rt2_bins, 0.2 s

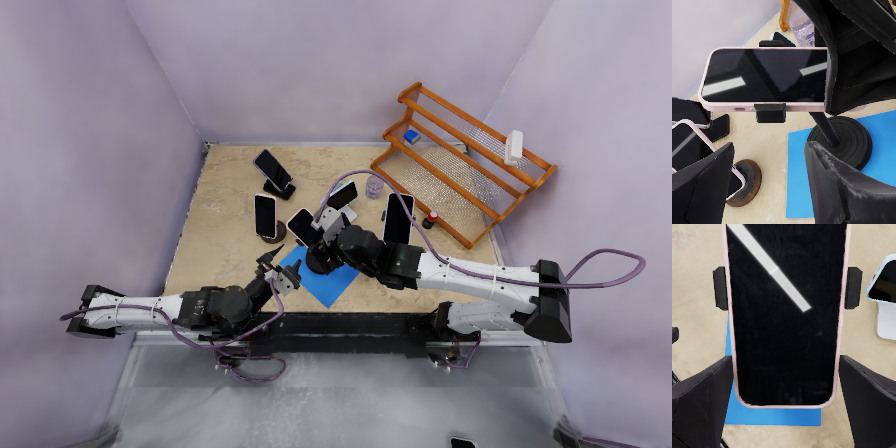R 185 40 211, 59 66 -48, 77 -64 6, 75. L 146 124 228, 81 -59 -9, -56 -69 -46, 51. Camera -108 12 855, 48 0 -88, 0 -100 1

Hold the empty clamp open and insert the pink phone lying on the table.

0 128 128 128 128 128 128 158 126 129 130 128 128 127 107
